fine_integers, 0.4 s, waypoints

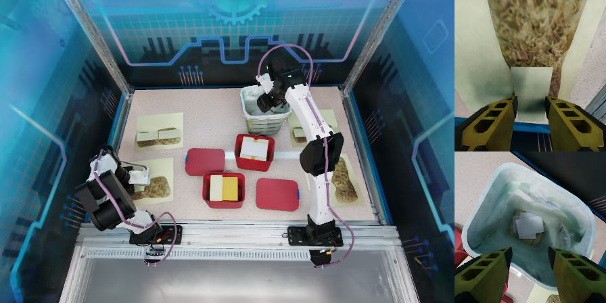R 491 -145 204, 42 13 -90, 54 -84 12, 55. L 190 431 36, 0 0 -100, -99 -15 0, 41. Camera -155 -9 975, 48 4 -88, 1 -100 -4
49122,-14454,20378,-29217,-8991,-7019,5452,18964,43064,3572,-23831,20463,7,4132

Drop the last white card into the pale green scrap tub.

40296,-12755,21971,-27912,-14593,-5181,7450,18775,43167,3330,-23903,20552,56,5375
